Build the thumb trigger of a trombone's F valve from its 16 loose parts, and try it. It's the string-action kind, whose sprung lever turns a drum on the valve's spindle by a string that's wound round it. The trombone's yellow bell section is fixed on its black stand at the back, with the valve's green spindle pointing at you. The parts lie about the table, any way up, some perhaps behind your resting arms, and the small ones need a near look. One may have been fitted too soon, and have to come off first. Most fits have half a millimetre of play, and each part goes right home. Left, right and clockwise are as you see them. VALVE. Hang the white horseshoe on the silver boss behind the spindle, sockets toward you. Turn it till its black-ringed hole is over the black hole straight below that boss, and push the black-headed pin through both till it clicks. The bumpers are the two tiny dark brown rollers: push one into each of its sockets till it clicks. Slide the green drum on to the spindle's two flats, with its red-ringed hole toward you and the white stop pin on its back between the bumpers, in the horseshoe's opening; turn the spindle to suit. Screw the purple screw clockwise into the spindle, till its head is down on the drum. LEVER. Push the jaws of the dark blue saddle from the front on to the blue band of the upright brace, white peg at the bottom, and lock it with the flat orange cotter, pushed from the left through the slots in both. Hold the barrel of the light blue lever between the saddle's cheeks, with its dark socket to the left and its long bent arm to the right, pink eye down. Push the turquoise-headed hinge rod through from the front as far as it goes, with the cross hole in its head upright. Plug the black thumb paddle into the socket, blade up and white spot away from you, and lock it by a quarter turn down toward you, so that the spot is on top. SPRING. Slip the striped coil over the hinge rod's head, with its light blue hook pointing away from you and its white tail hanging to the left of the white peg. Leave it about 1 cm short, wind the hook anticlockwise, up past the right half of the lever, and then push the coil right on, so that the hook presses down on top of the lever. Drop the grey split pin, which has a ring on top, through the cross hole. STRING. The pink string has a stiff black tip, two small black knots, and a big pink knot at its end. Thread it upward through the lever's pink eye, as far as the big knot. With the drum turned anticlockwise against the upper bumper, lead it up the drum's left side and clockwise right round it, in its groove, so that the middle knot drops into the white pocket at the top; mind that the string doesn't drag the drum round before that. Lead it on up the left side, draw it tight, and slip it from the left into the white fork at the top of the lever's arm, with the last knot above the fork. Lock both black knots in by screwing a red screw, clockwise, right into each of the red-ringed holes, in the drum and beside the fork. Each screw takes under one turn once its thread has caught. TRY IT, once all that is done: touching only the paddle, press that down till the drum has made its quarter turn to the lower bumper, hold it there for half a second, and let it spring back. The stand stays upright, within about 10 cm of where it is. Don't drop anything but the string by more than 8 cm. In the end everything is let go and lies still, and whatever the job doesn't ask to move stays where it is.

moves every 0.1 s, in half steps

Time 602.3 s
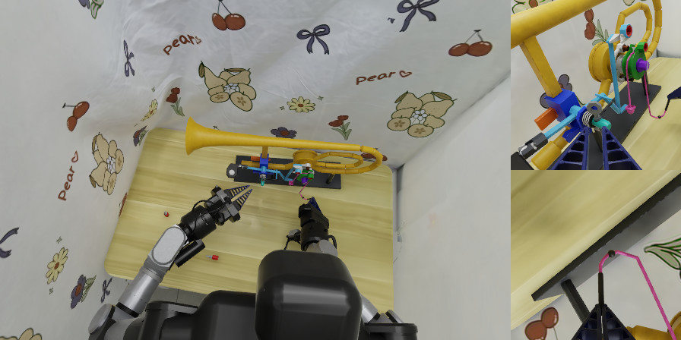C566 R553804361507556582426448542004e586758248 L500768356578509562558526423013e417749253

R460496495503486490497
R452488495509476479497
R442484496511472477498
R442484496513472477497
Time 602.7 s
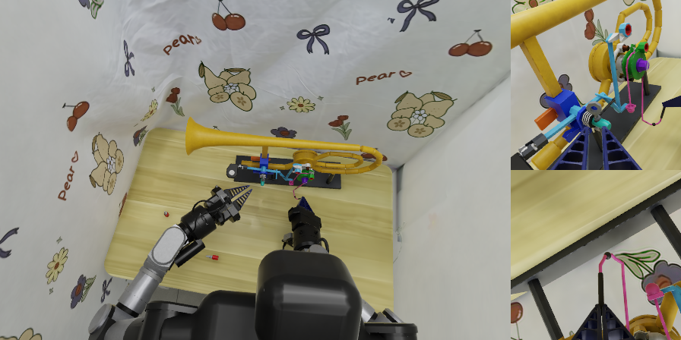C566 R543800361501550587413457525004e586758249 L500768356578509562558526423013e417749253

R444484498513472477497
R444486496510472475497e513492521
R450484497512472475497e515492521
R456484499514472475497
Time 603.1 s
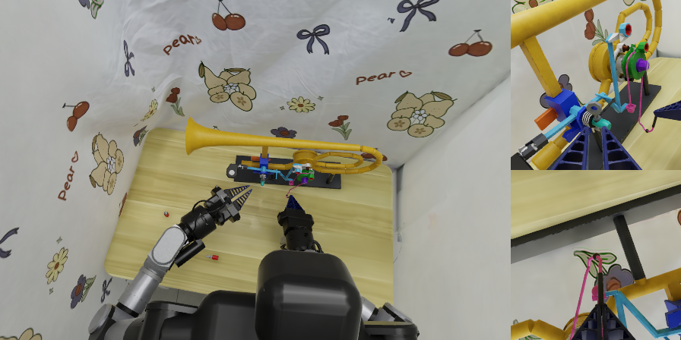C566 R533796360491542590404473503004e588757252 L500768356578509562558526423013e417749253

R462488500515474477498
R464488500517474477497
R464486500516474475497
R466486500516476475498
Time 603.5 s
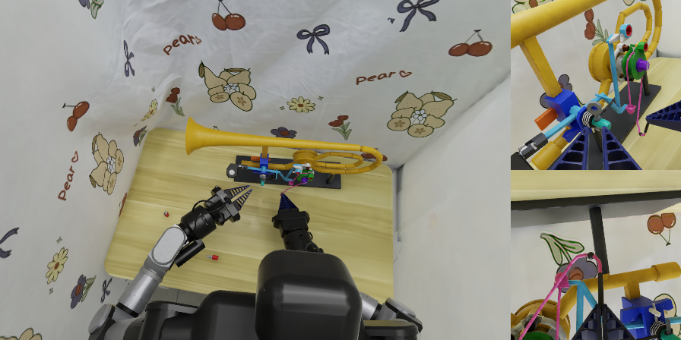C566 R525793361481533592402491483004e591755255 L500768356578509562558526423013e417749253

R466484500518478475497
R470484496518482473497
R471482492520486473497
R473480490524490472497
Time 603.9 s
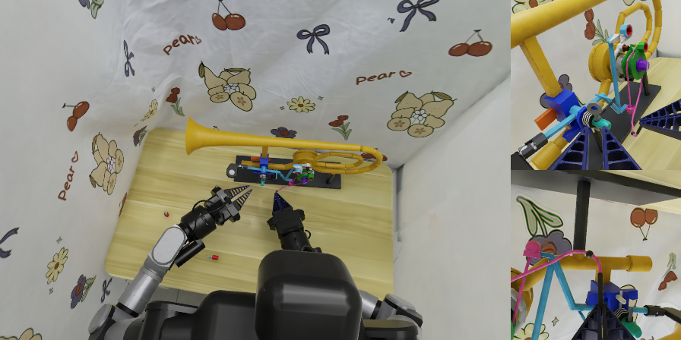C566 R520788360475523594405515472004e591755257 L500768356578509562558526423013e417749253

R471482488524492472497
R471482488522492471498
R477480491522494471497
R482478493524496472497
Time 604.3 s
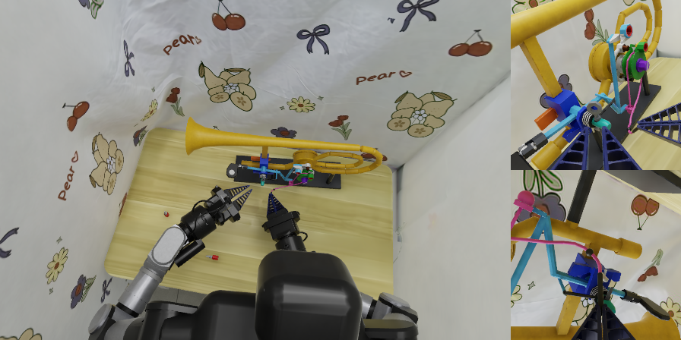C566 R515783358475511596413540473004e589755258 L500768356578509562558526423013e417749253

R483478491524496470497
R483478491522496471497
R486472495520498475497
R488466497519498477498
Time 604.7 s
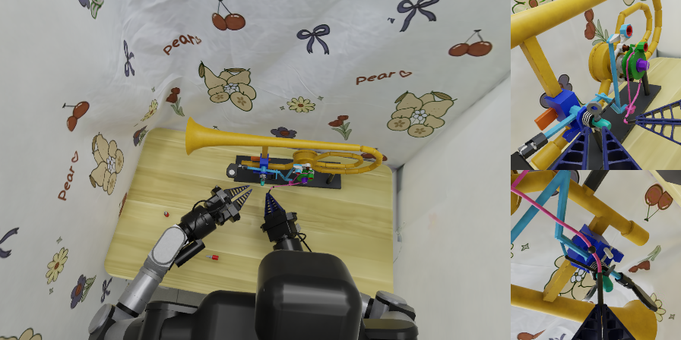C566 R513778356474501597424561479004e588755259 L500768356578509562558526423013e417749253

R498448504511498487497
R507430512
R517422523e526492496
R522426531e526490500
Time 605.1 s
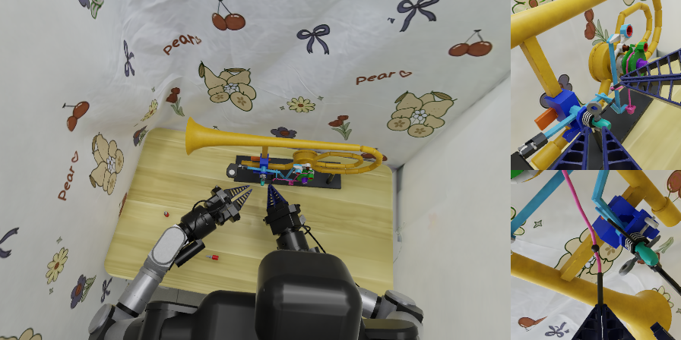C566 R515765360474499597426565481004e592753259 L500768356578509562558526423013e417749253

R532442528499504512498
R529450522497508520498
R529462516496514528497
R531468514496516532497
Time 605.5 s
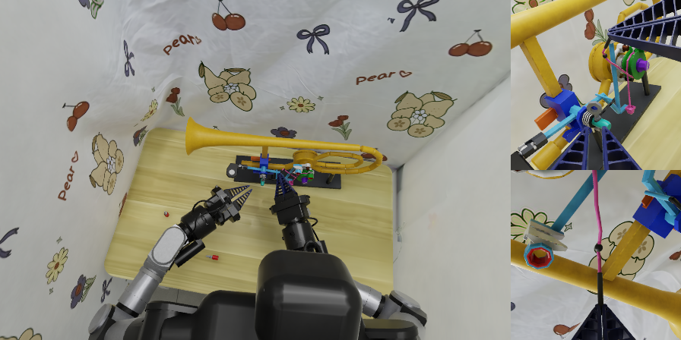C566 R522755364482498598415551486004e593753259 L500768356578509562558526423013e417749253

R531474512494516534497
R533472514494516534497
R516482507497510520497
R502492502500502506497
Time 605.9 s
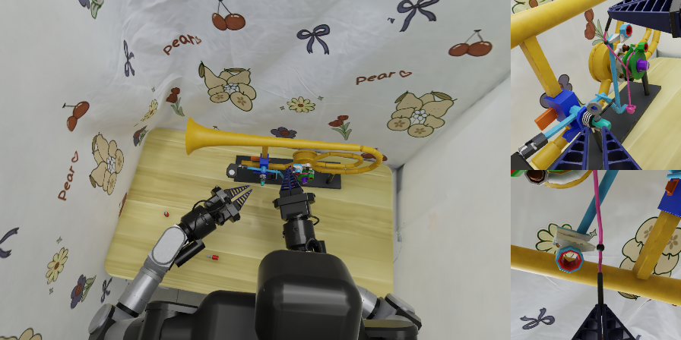C566 R527752366491498600407535492004e590755257 L500768356578509562558526423013e417749253

R496498500
hold
hold
hold
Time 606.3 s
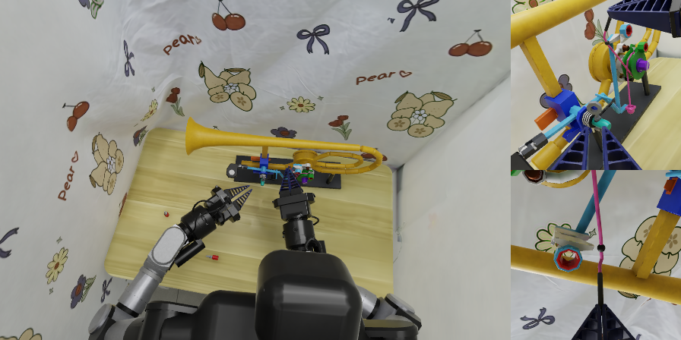C566 R527751366491498600406534492004e590755257 L500768356578509562558526423013e417749253

hold
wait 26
R504496500
R508492499
R510490501
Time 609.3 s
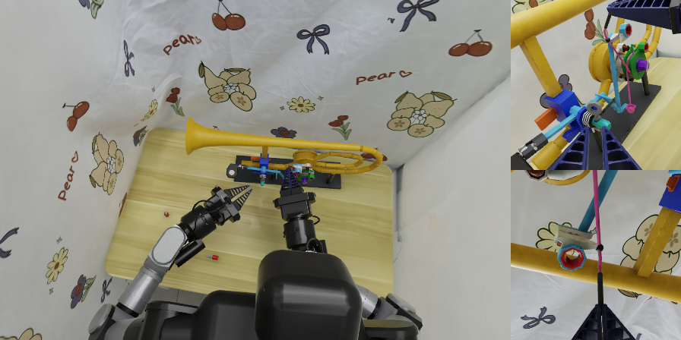C566 R528751366491498600406534492004e590755257 L500768356578509562558526423013e417749253

R510490501
R510490499
R510490499
R510494499
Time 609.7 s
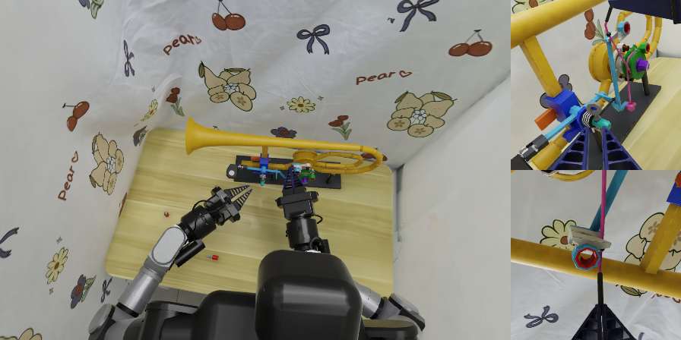C566 R529749366490498600406534492004e592754257 L500768356578509562558526423013e417749253

R512494499
R512496499
R514496499
R514494499
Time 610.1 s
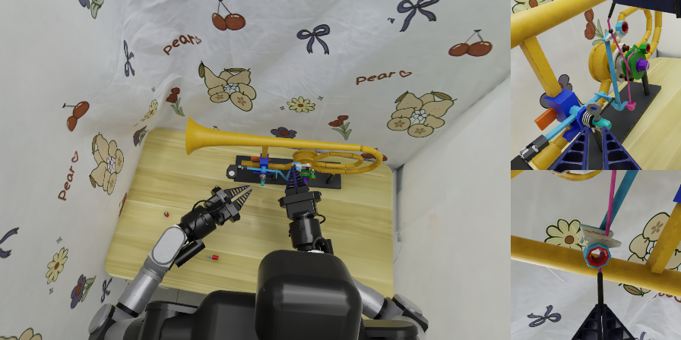C566 R531748366490498600406534492004e594753257 L500768356578509562558526423013e417749253

R514494499
R514496499
R514496499
R514496499
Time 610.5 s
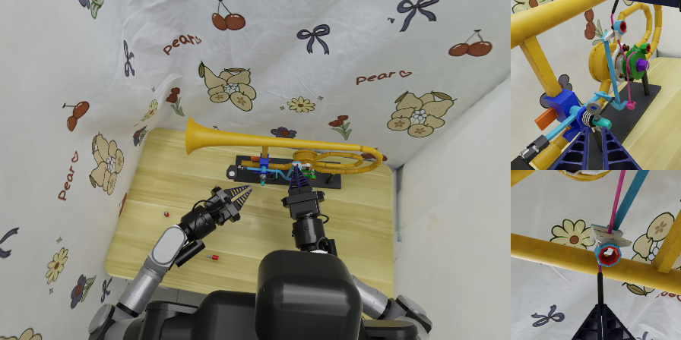C566 R533748366490498600406534492004e596753256 L500768356578509562558526423013e417749253

R514498499
R516498499
R516498499
R514498499
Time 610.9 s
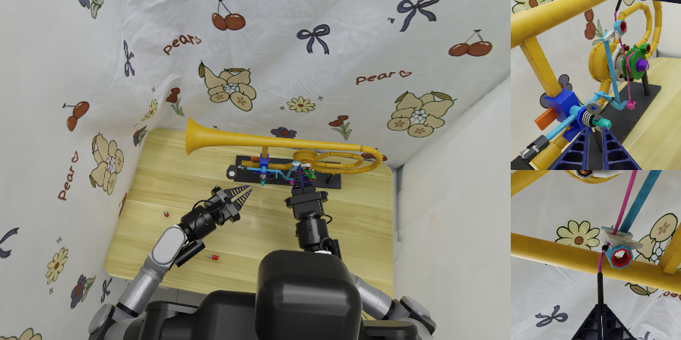C566 R536747366490498599406534491004e598752255 L500768356578509562558526423013e417749253

R514500501
R516500501
R518500499
R516502499
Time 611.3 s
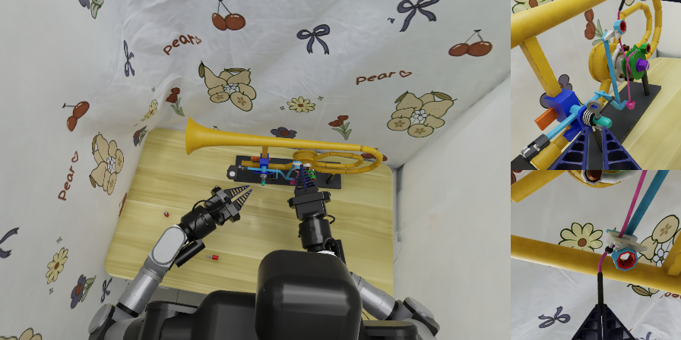C566 R538748366490498599406534491004e600751255 L500768356578509562558526423013e417749253

R514500501
R512504501
R510508501
R510510501
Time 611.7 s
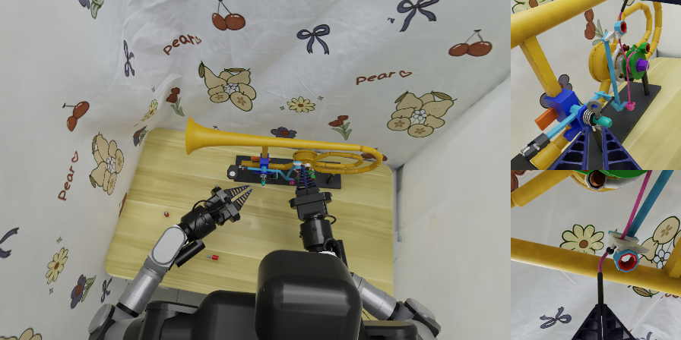C566 R539749366490498599406534491004e600751254 L500768356578509562558526423013e417749253

R508508501
R506504500
R504500500
R504500500
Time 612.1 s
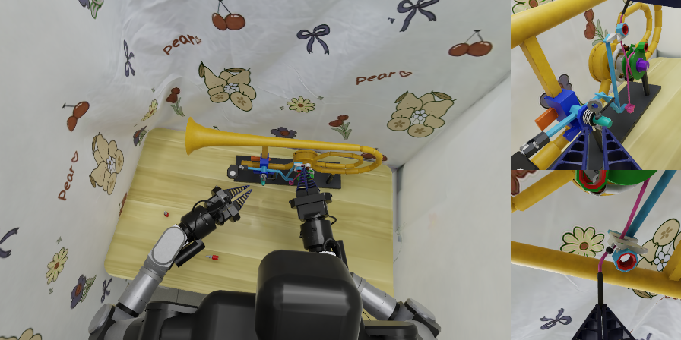C566 R539750366490498599406534491004e600751254 L500768356578509562558526423013e417749253

R504500500
R504500500
R504500500
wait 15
R500500502500500500518
R500500500500500500518
R496504498498498500512
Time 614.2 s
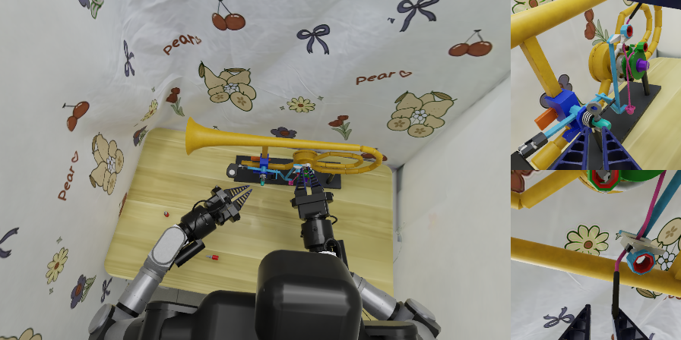C566 R540749366491497600406534493020e600751254 L500768356578509562558526423013e417749253

R496506498
R496506498
R496504500
hold
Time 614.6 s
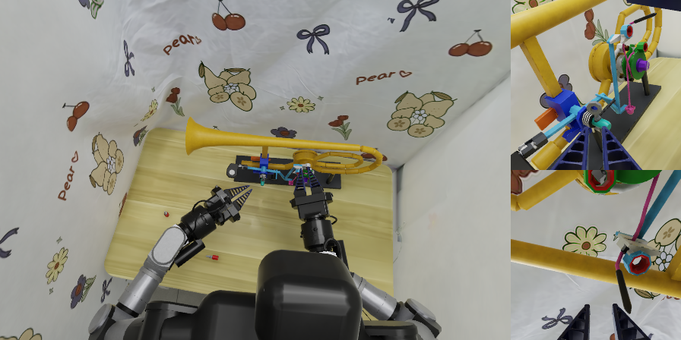C566 R540749366491498600406534492021e600751254 L500768356578509562558526423013e417749253

hold
hold
hold
hold
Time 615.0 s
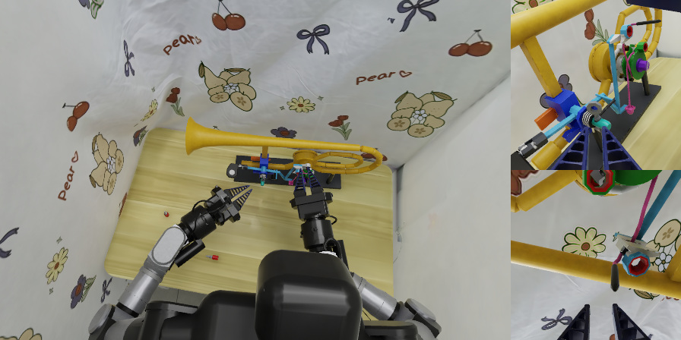C566 R540750366490498600406534492021e600751254 L500768356578509562558526423013e417749253

hold
hold
hold
hold
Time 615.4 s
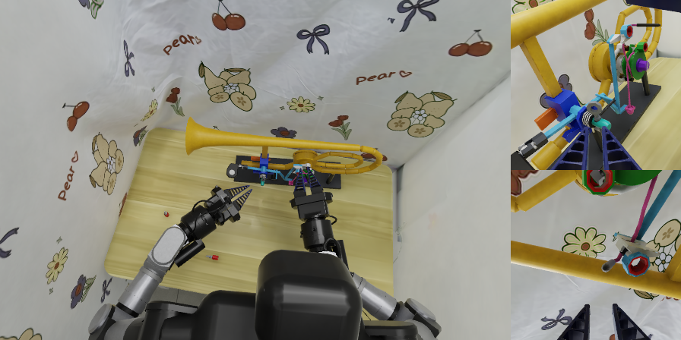C566 R539750366490498600406534492021e600751253 L500768356578509562558526423013e416748253

hold
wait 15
R503500480 L485520481495506510500
R504500462 L470538462487514521500
R504502470 L478530469491512517500
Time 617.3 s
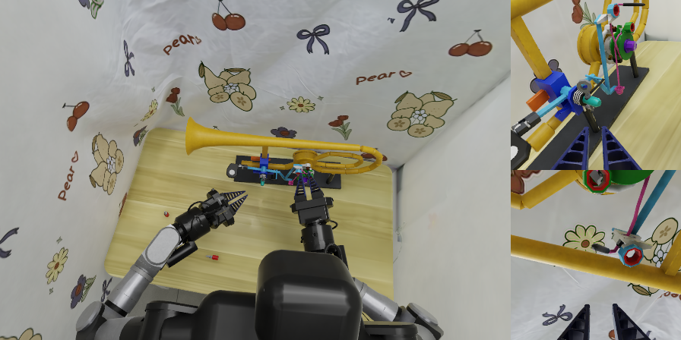C566 R540750362490498600406534491021e601751250 L496772352580518557552527419013e410743254

R504502472 L480530469493512516500
R508500461 L471542458487516521500
R506502470 L476530469491512515500
R503500488 L478530469493512514506
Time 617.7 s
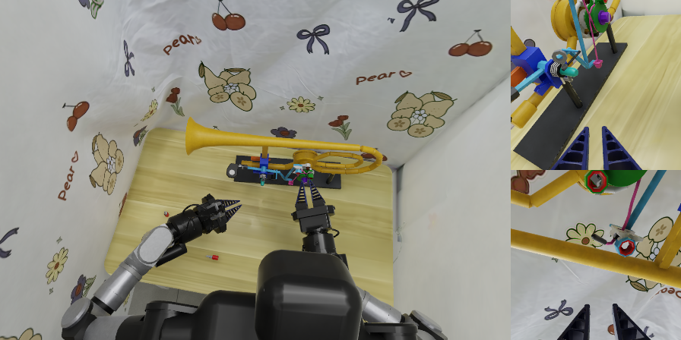C566 R540750356490498599407535491021e603751246 L491779346582531548540527413014e404737255

L467542460489516523506
L476532469491510517500e473460514
L480528469491510515500e477462515
L471540458487516521500
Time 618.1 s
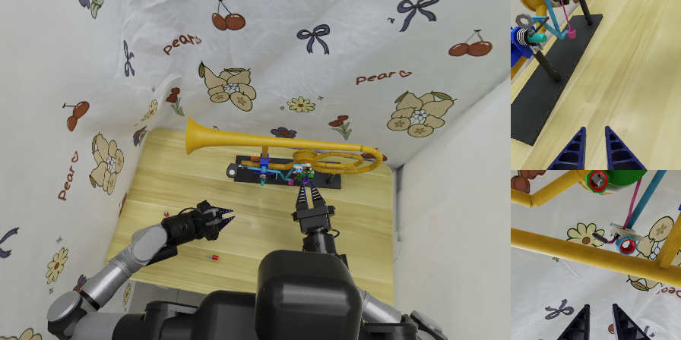C566 R540750356490498600407534492021e603751246 L485786338581546537528525407018e399729258

L478528471491512517500
L476528471493512516500
L469540458489516521500
L478530471491512515500
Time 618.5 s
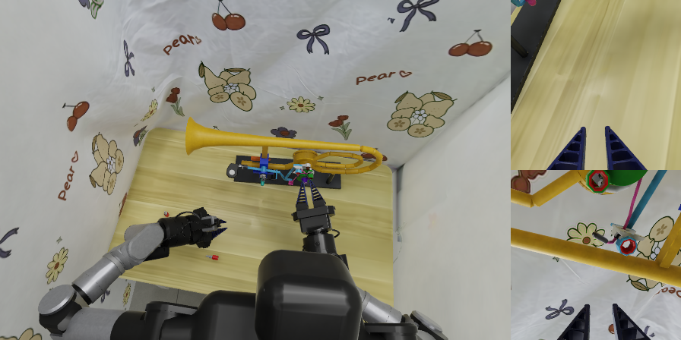C566 R541750356490498600406534492021e603751246 L479793331577559526516522404018e396723260

L476528471491512517506
L467540460489516523506
L478528469491512515500
L478528471491510515500
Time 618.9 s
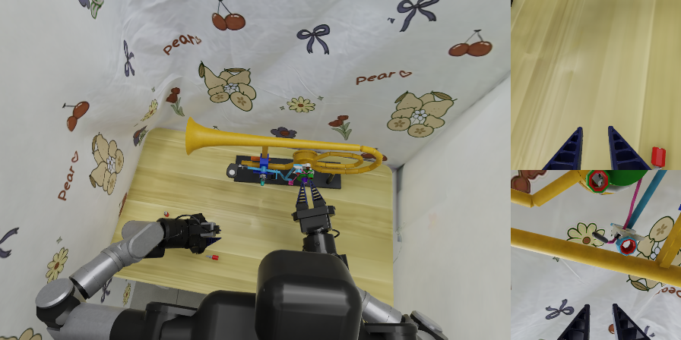C566 R541750356490498600406534492021e603751246 L474799325571569515504517401023e395720263

L467538460489514521500
L476528469491512515500
L478526473491510515505e499486520
L474532470491512517505e501486522
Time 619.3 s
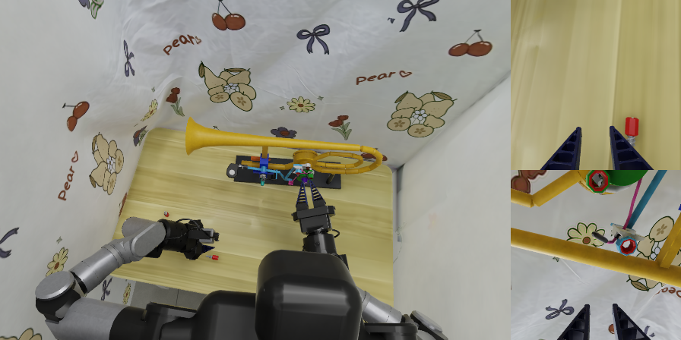C566 R541750356490498600406534492021e603751246 L469806318562578504494510401026e395717267

L474530470491512517500
L485516483495506510500
L489512487496506506500
L489516483497508508500
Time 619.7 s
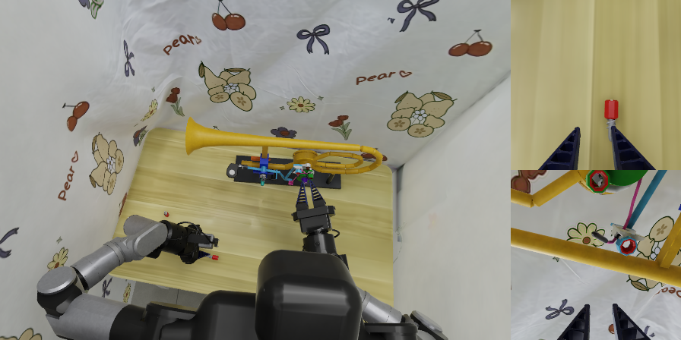C566 R541750356490498600406534492021e603751246 L465810314556583497488505401028e395716269

L489516485497506508500
L493512486496504506500
L493510488496504504500
L495508490496504504500
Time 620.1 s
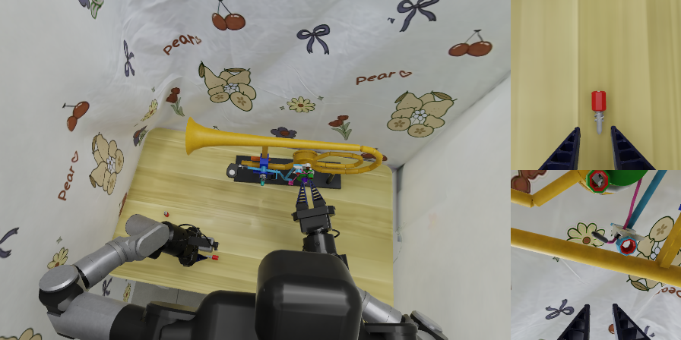C566 R541750356490498600406534492021e603751246 L463812312552585494484502401028e396717270

L494508492
L496506492498502502500
L493508490496502504500
L493508490496504504500
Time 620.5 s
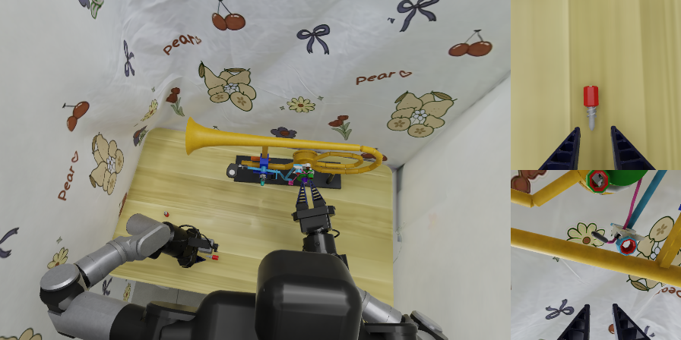C566 R541750356490498600406534492021e603751246 L462813311550586491483500402028e396717270

L498504496
hold
hold
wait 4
R496496500502500498500e498502500
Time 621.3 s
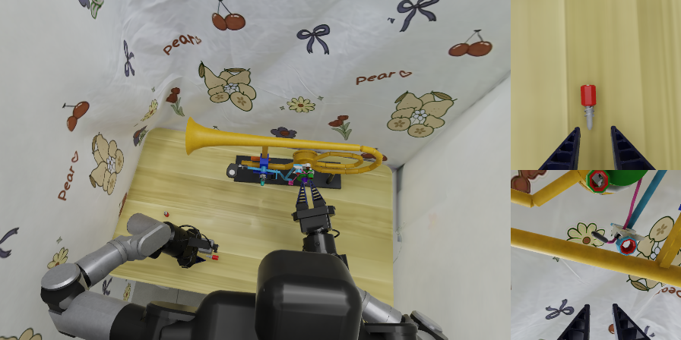C566 R541750356490498600407535492021e603751246 L461814310549587491482500402028e396717270

R486484497506496494500e496502498
R472470494511490489500e496504494
R459456489519486483500e493504490
R451448481523484477500e491506489
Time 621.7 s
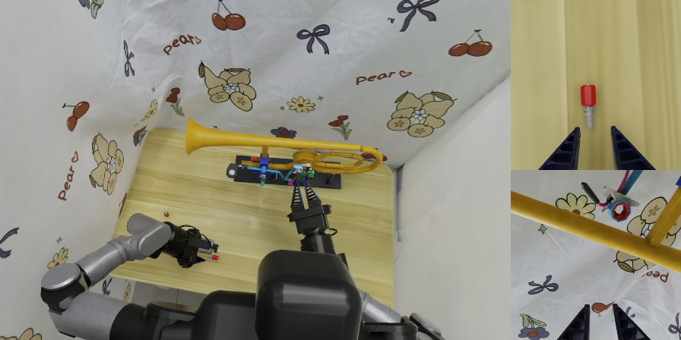C566 R533742354481489598412546489021e602751245 L461814310549587491482500402028e396717270

R440444474526482470500e491506487
R434440466532480464500e491506487
R429446458535480458500e489506483
R427458453537482452500e487508481
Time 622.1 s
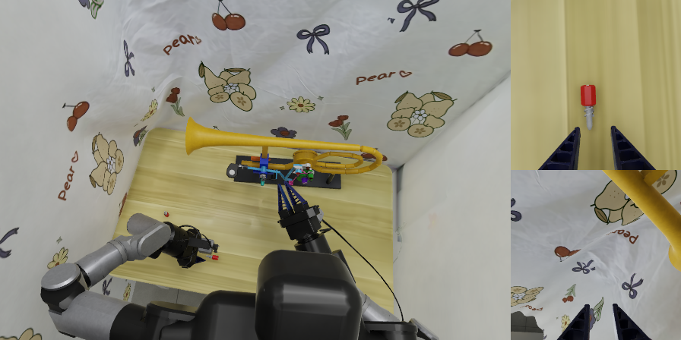C566 R518731345461474588432573492021e600753241 L461814310549587491482500402028e396717270

R427472451537484446500e487508481
R431490450536486442500e487506479
R437508452538486437500e487506479
R445528457536490434500e487506479
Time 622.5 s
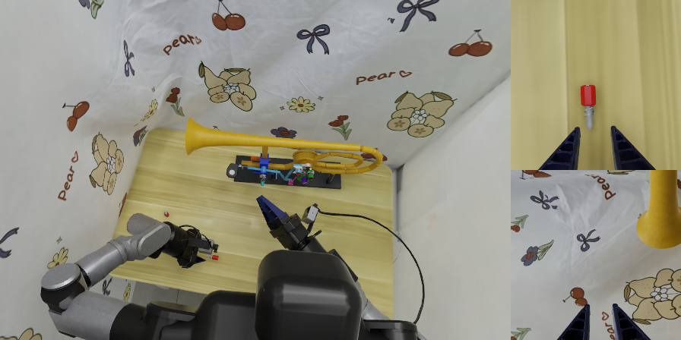C566 R503731334439474575474596511021e598754237 L461814310549587490482500402028e396717270

R458548469532494432500e485506477
R472562476530496432500e487504479
R489576487528498430500e487504479
R504584496522500430500e487504481
